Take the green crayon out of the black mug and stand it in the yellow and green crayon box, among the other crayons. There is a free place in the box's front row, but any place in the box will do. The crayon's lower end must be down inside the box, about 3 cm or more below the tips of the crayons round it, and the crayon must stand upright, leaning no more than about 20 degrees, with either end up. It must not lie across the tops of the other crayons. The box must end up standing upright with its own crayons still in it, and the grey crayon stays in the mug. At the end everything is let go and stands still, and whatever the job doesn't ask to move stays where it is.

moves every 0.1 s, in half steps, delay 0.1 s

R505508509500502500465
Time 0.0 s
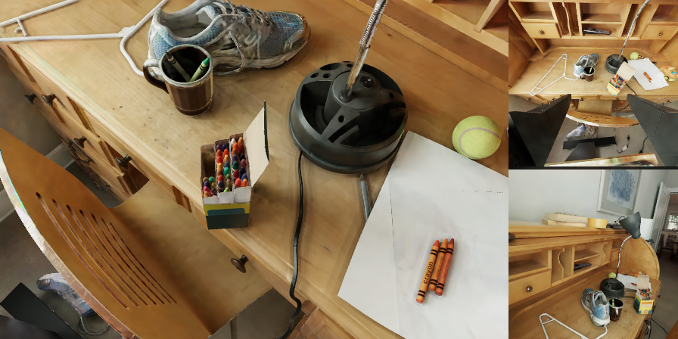C562 R443553300550564559577499436086

R510516515500504503465
R511520519501506504479
R514520519501506504500
R514518519
R512516516500504503500
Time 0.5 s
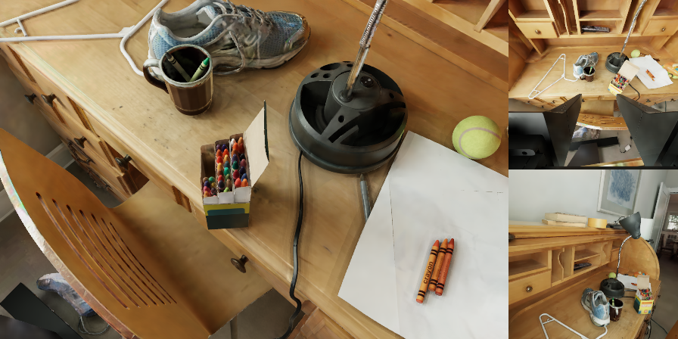C562 R445557304550565558575501434051

R512516516500506503500
R511518519500506503500
R514520519501506502500
R514520519501506502500
R513520518500506503500
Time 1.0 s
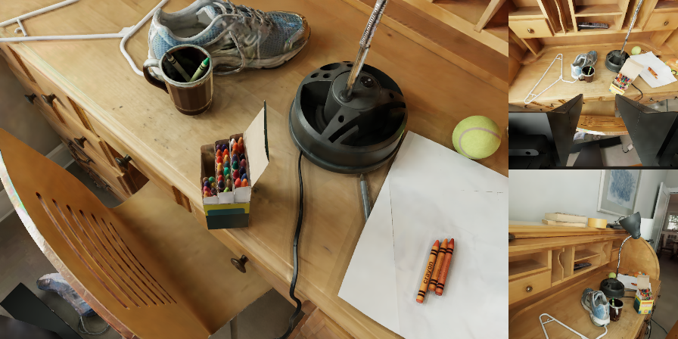C562 R448562309551566556572502431049

R511520519500506503500
R511518519501506504500
R514516519501506504500
R514516519500506503500
R513518521501506502500
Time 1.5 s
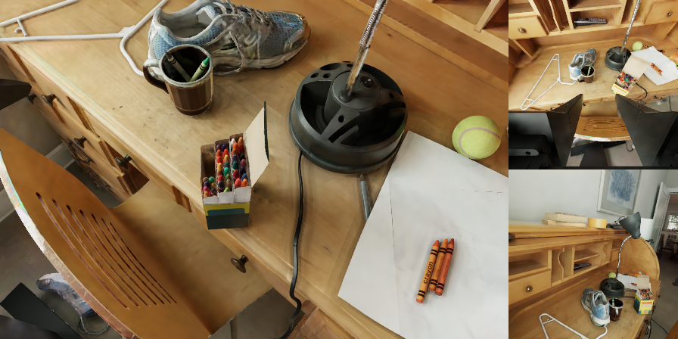C562 R451567313552567553569505427049

R511518519501506502500
R511518519500506503500
R511520519500506503500
R514518519501506504500
R514518519501506504500
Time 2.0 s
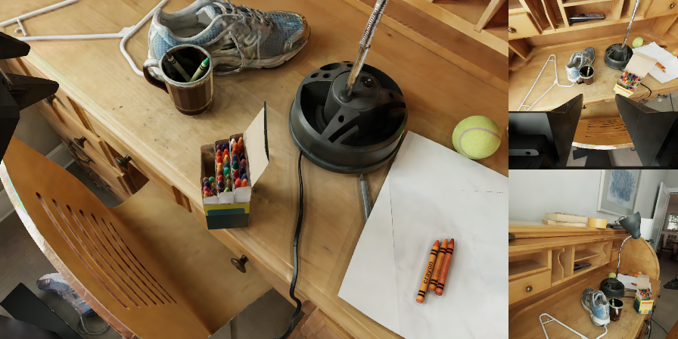C562 R454572318553568550565506424049

R513518521
R513520521501506502500
R513518521500506503500
R514516519501506504500
R514518519500506503500
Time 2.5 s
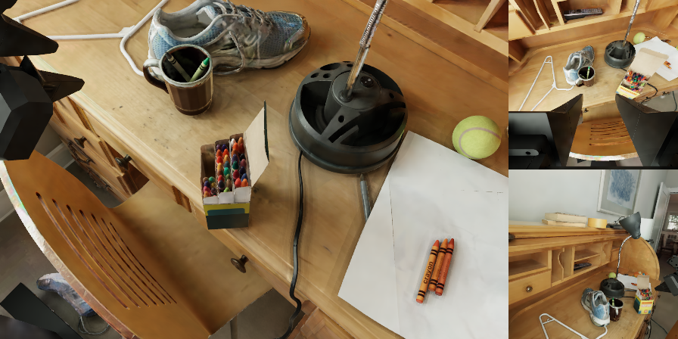C562 R457576323553570548561508421049

R513518518501506502500
R513516521503506503500
R513518521501506504500
R513518521500506503500
R511520519500506503500
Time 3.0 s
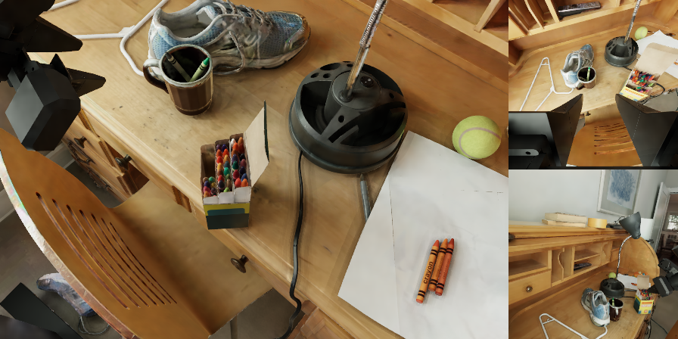C562 R460581328554571546557510418049

R511518519
R513518521500506503500
R514518519500506503500
R513518518503506503500
R513518518501504504500
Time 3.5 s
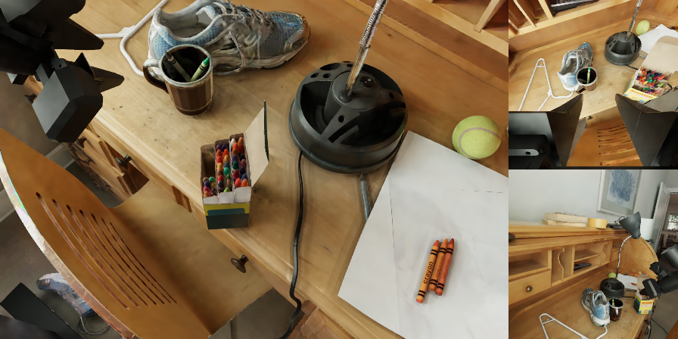C562 R463586333554572543553511416049

R514516519500506503500
R513518521500506503500
R514518519501506502500
R513516518501506502500
R513514518501504502500
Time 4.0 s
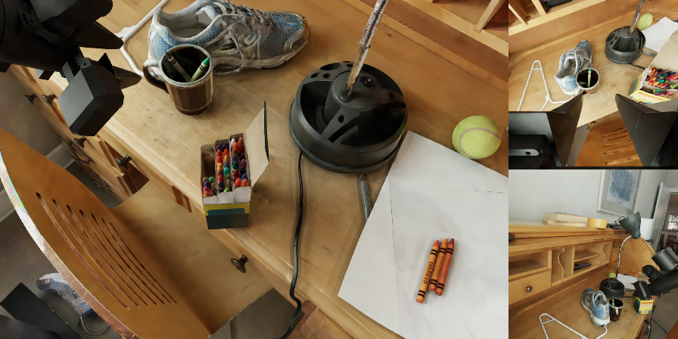C562 R467591338554573541548513413049

R508510512
R509510511500504503500
R509510511
R511508512
R508510509500502500500
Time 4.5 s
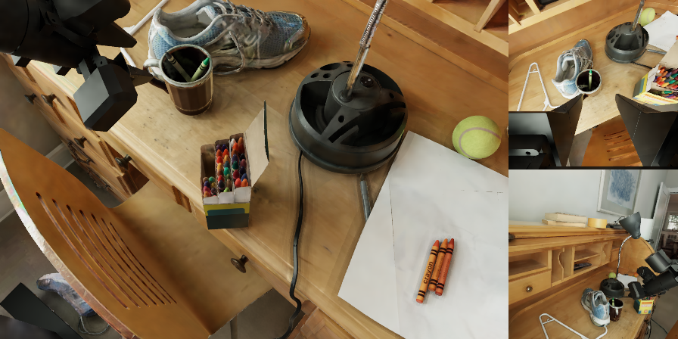C562 R469594341554574540546514412049

R508508509501504502500
R508510509
R505508509
R504506507500502500500
R504506507
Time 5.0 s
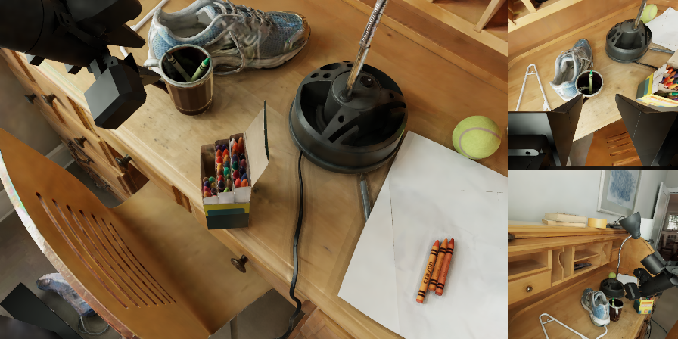C562 R470596343554575539544515411049

R507506508500502500500
R505504506
R505504506500502503500
R505504506
R507506505
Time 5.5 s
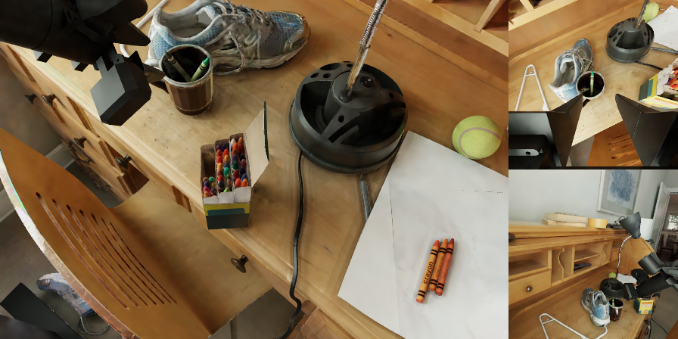C562 R471598345554575538543515411049

R505506506500502500500
R504506507
R505506506501502502500
R504504505
hold
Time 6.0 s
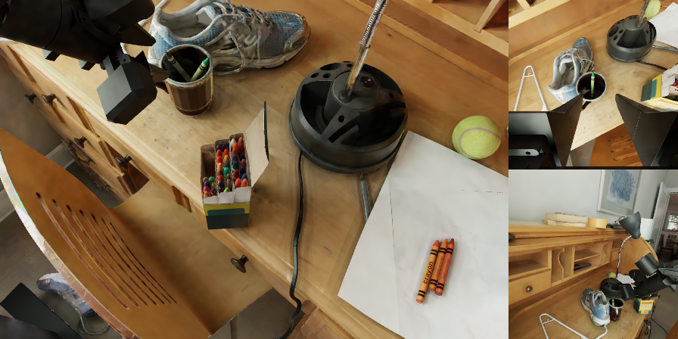C562 R473599346554575538541515410049

hold
hold
hold
R508508506500502500465
R516514512500504500465
R520516517500504500479
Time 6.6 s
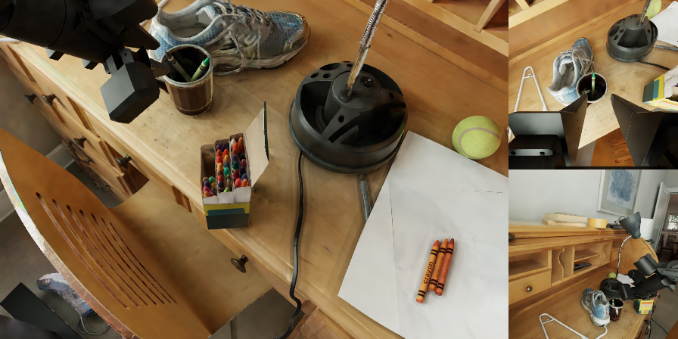C562 R474600347554575537541515410025

R520516517500504500500
R517514517500504500505
R516514515
R515514514
R515516514500502500500
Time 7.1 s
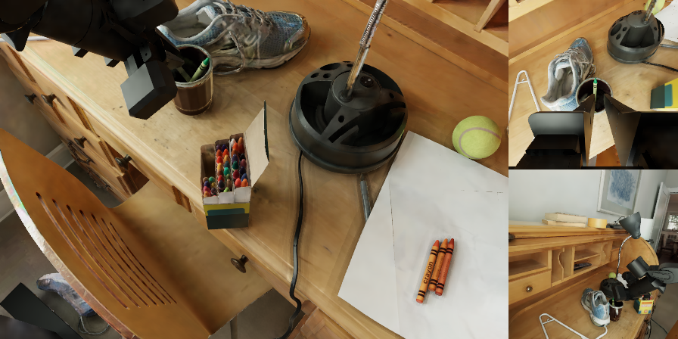C562 R478604351555576535538515409013

R513516512
R514514509500504500500
R509508508
R508510506
R508510506
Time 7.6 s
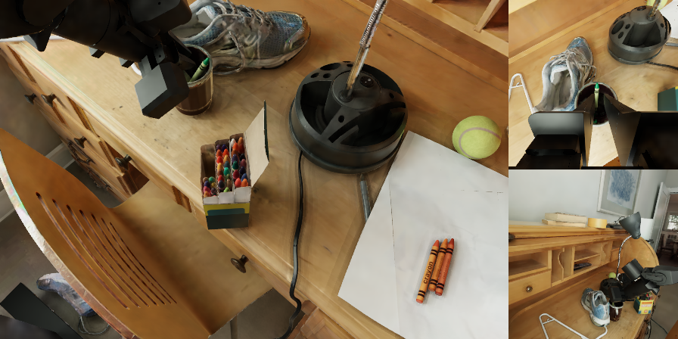C562 R481608353556576534536515408013

R508510506
R507508505
R505508506
R507510505
R504506505
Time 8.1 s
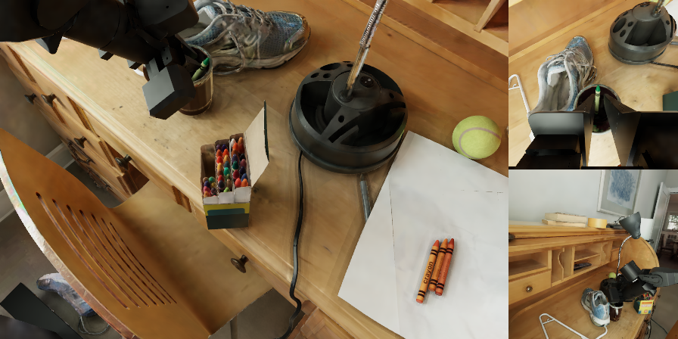C562 R482610355556576534536515408013

R504506502
R504506502
R503510503
R503510503
R505508503
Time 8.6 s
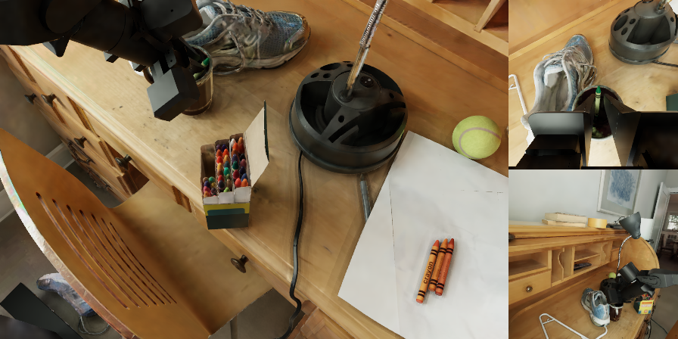C562 R483612355556576534536515408013

R504506505
R504508502
R504508502
R503508503
R504508502
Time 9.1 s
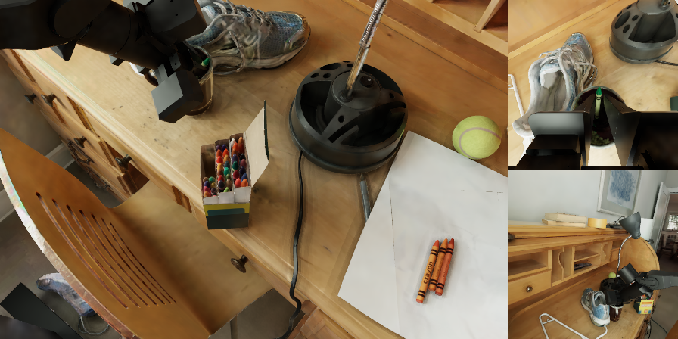C562 R484614356556576534536515408013

R501504502
hold
hold
hold
hold
R500500500500502500487
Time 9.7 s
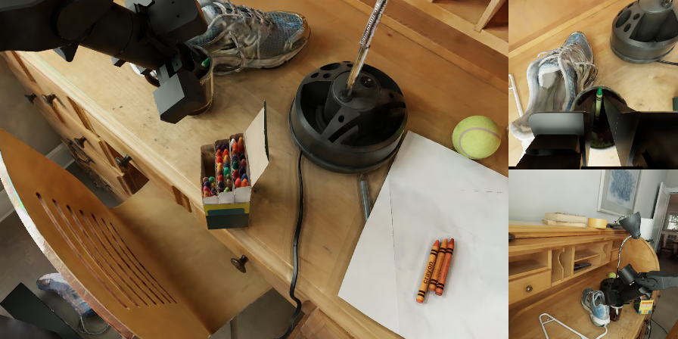C562 R484615356556576534536515408013

R500500500500502500487
hold
hold
hold
R497486497
R493472492
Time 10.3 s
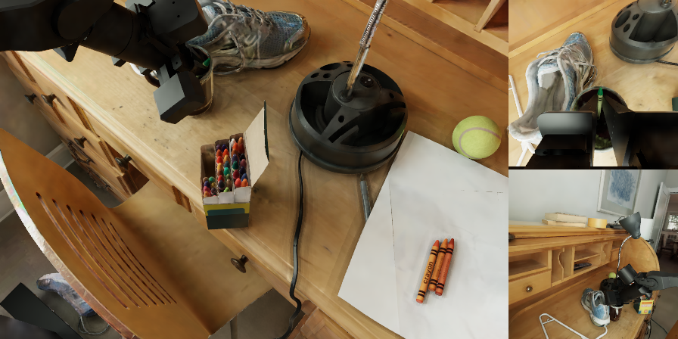C562 R484615356556576534535515408005

R498452486500500494496
R501436480502500487496
R506426473504500480496
R506418471504498478496
R507420465506498476496
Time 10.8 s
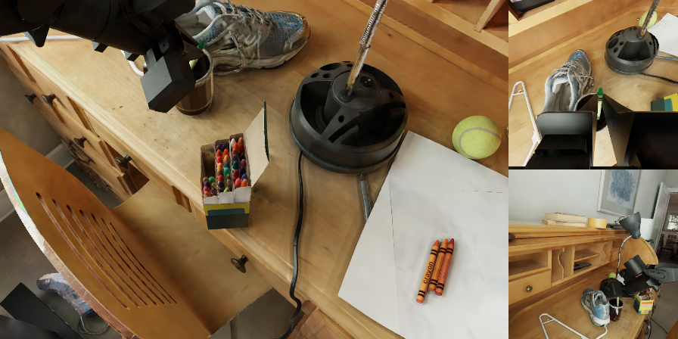C562 R485600352563570535537513408005

R506428461505500475496
R505456464503500482496
R504480468501500489496
R502490472501500492496
R500492473501498492496
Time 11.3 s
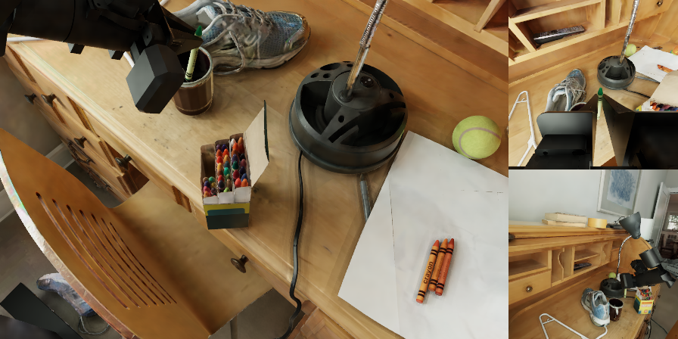C562 R486588343572558538540510409005

R502488472501500489496
R502488472501500489496
R502488472502500490496
R501492480500500494496
R502498477500500494496
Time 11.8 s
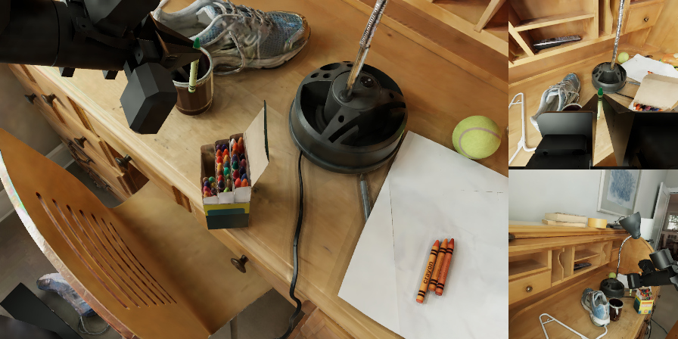C562 R487585337577551538541507409005

R502500475499498493496
R503502470501498492496
R502500472501500492496
R500500473502500493496
R500502476500498494496
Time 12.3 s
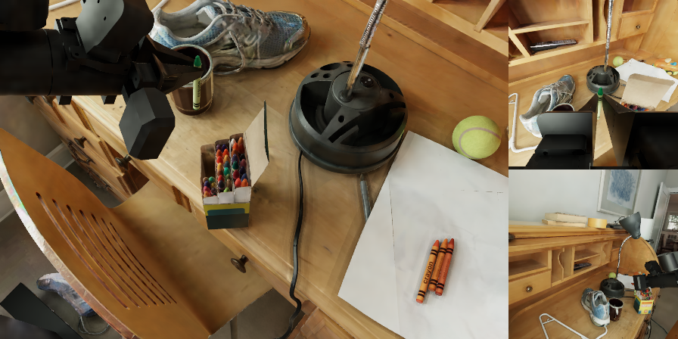C562 R487585330579547539542505409005

R500502479500498494496
R501500480500500494496
R501500483
R501500489500500497496
R502500490499500496496
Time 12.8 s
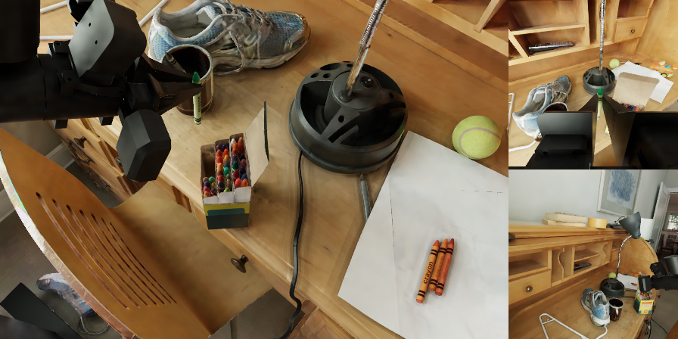C562 R488586325581543540542504409005

R501502489
R499502487500500497496
R502502487500500497496
R501502492
R501500492500500497496
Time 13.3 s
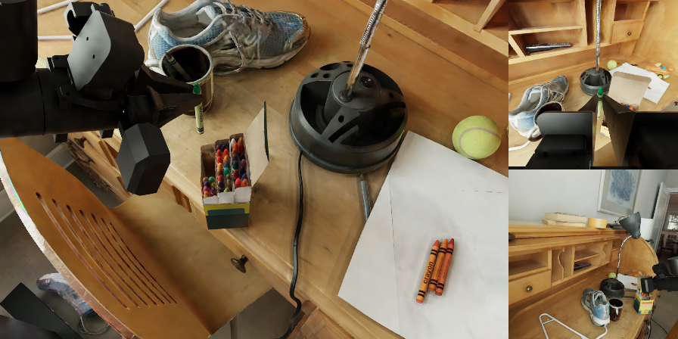C562 R488586322582541539542502409005

R501500492502500496496
R501498492
R501498492500500497496
R501500492
R501502492500498497496
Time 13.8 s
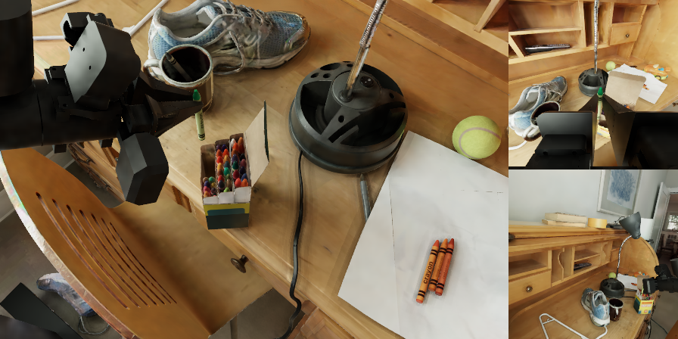C562 R488586320583539540542502409005

R501502492
R501500492500500497496
R501500492
R499500493500500497496
hold
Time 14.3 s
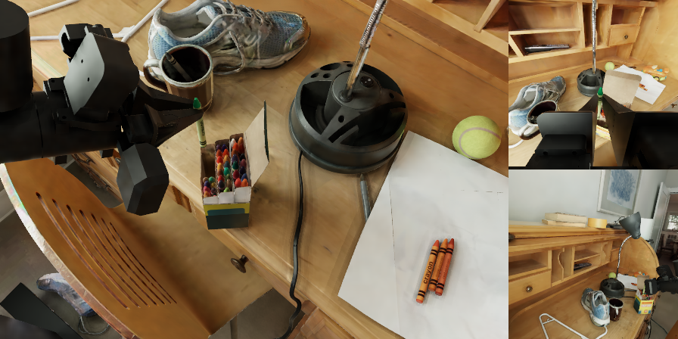C562 R488587318583537540543501410005

hold
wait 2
R503502500
R502506499
R502508499
R503512497
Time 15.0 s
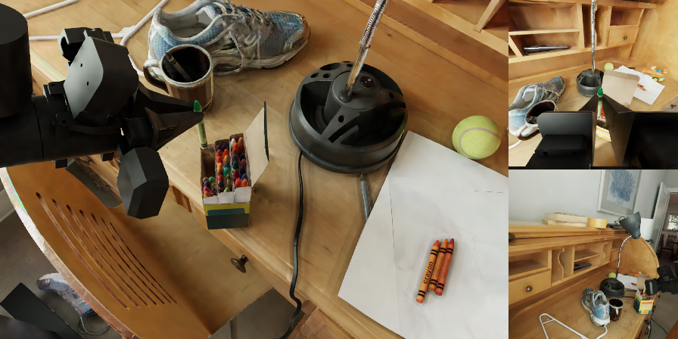C562 R488587317584537540543501410005

R502508499
R502508499
R503506500
R502512499
R500510500
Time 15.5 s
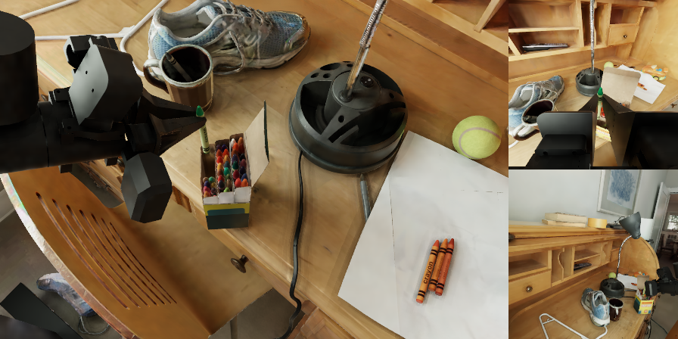C562 R489589317584537540543501410005

R500506500
R502506499
R500510500
R500512500
R500512500
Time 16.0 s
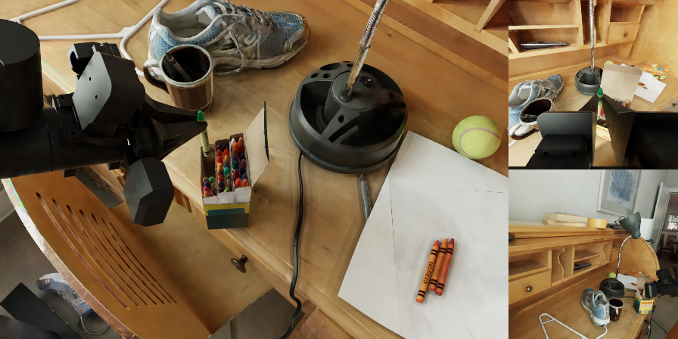C562 R489591317584537540543501410005

R500508500
R500508500
R500508500
R498512501
R500510500
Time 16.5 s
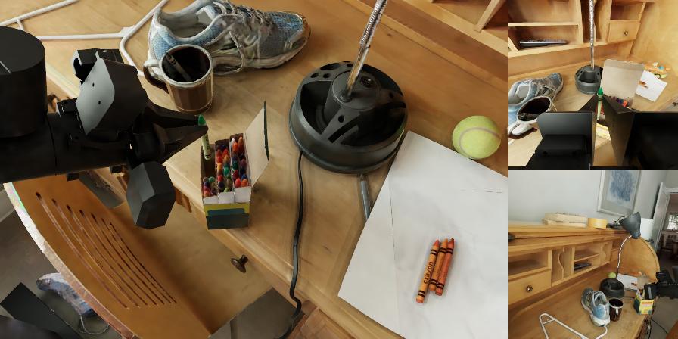C562 R489593317584537540543501410005

R500506500
R500508500
R500510500
R500512500
R500510500
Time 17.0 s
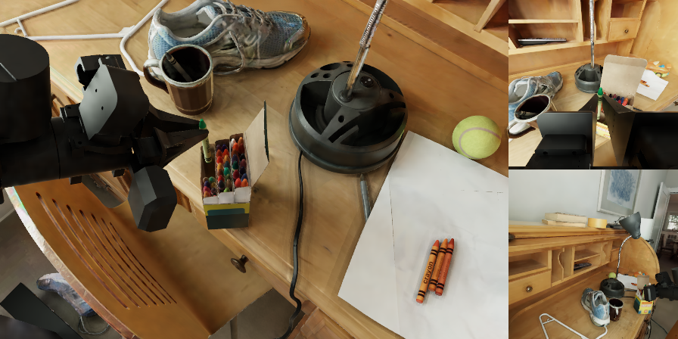C562 R489595317584537540543501410005

R500506500
R500508500
R500508500
R499510498
R499512498
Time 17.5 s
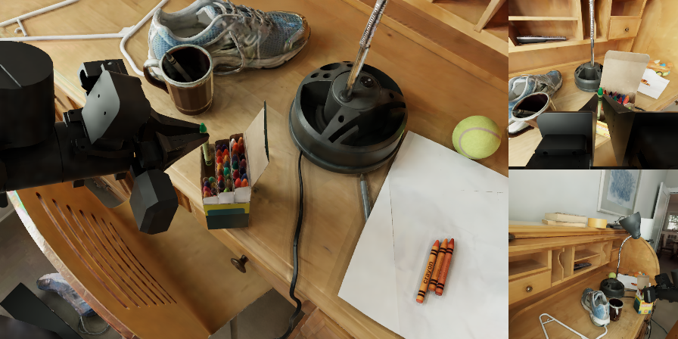C562 R489597317584537540543501410005

R500508500
R500506500
R500508500
R498510501
R498512501
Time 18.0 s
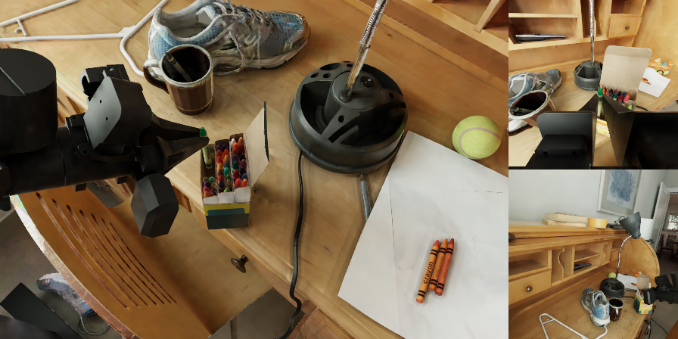C562 R489599317584537540543501410005

R500508500
R502506499
R500508500
R500508500
R500512500
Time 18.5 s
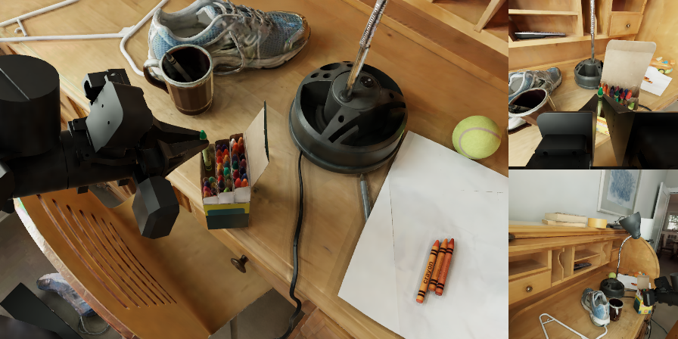C562 R489601317584537540543501410005

R500508500
R500506500
R498508501
R498510501
R500512500
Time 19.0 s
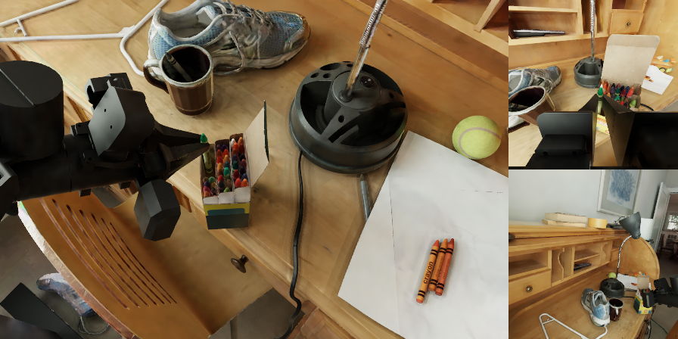C562 R489602317584537540543501410005

R499508498
R499506498
R500508500
R500510500
R500512500
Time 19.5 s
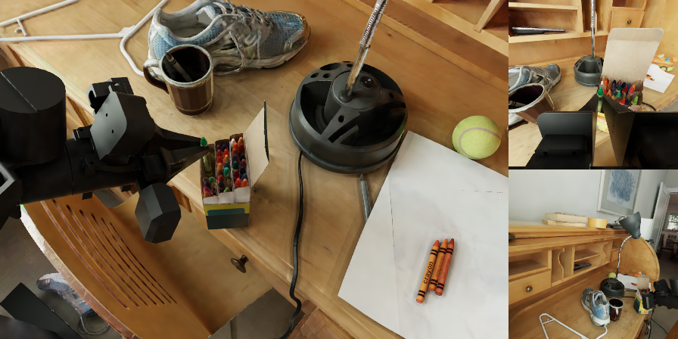C562 R488604317584537541543501410005

R500508500
R500504497
R500504494
R499506493
R500504494
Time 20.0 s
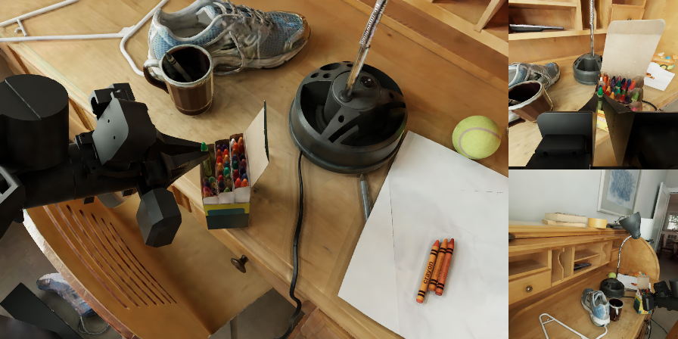C562 R488606317584537540543501410005

R500502494
R501500492
R499500490
R501500492
R500500494
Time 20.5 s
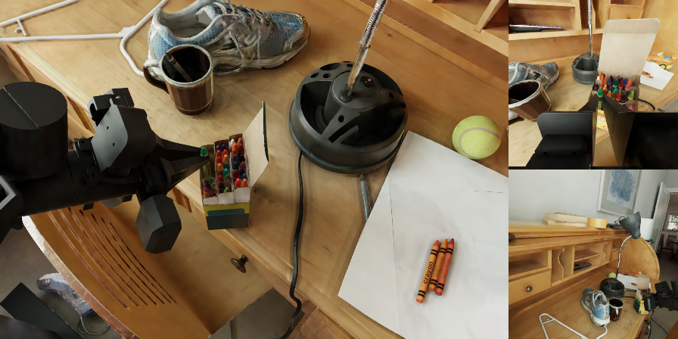C562 R488606315584537541543501410005

hold
hold
hold
hold
R500500500500500500514
R500498500500500500512
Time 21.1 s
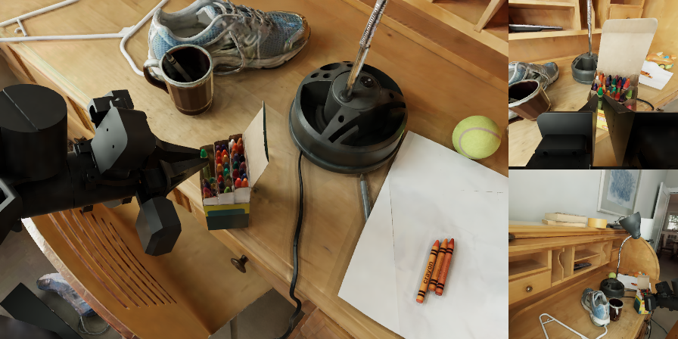C562 R488606315584537541543501410005

R500498500500500500511
hold
hold
hold
hold
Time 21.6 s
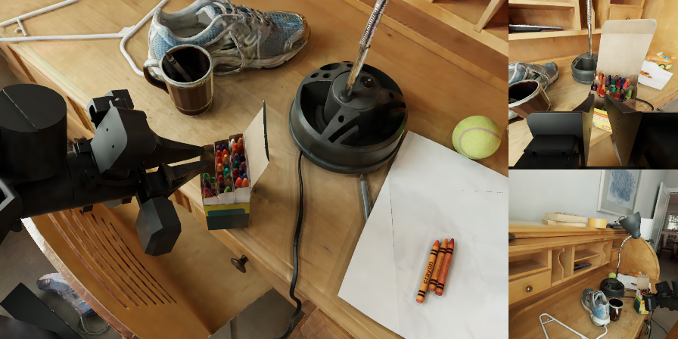C562 R488606315584537541543501410015

R484484490497498505530
R467468481494494511530
R467472484494494511517
R477488488497496508500
R482496492497498505500
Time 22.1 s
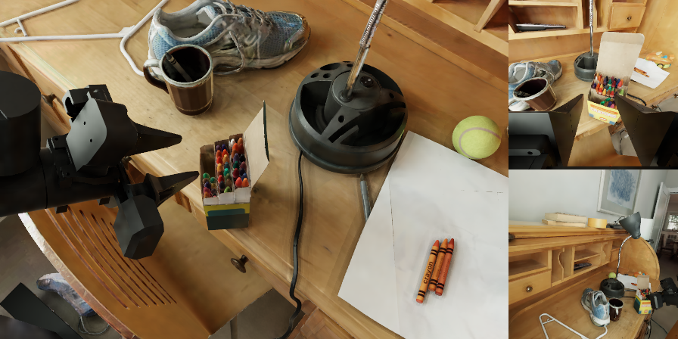C562 R484601312580543542546500411046

R483494493497498505500
R486494493
R488496492498498504500
R488496495
R488496495498498504500
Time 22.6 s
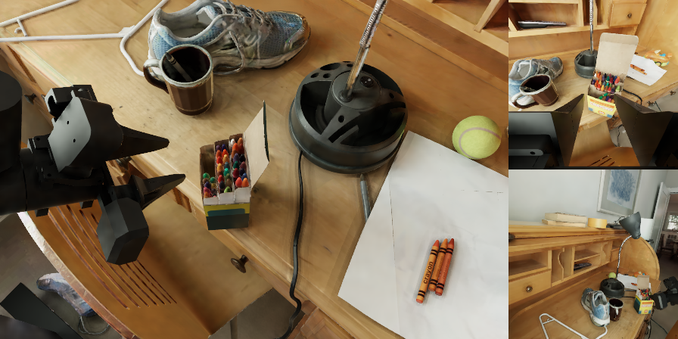C562 R480599310578546542547500412045

R490496495
R492496497498498504500
R492496497
R492496497
R493496495500498503500
